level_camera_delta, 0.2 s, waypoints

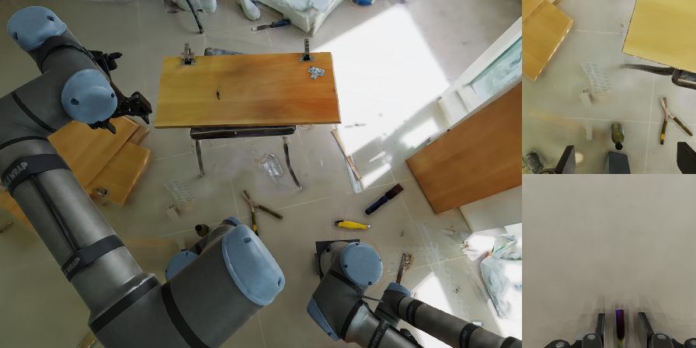R 437 1236 -277, 0 100 1, 17 1 -98, 32. L -361 613 354, 0 100 0, 95 0 31, 87. Camera 1250, -2 94 33, 100 2 0

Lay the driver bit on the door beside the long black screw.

R500500500500500500468 L500500500500500500501
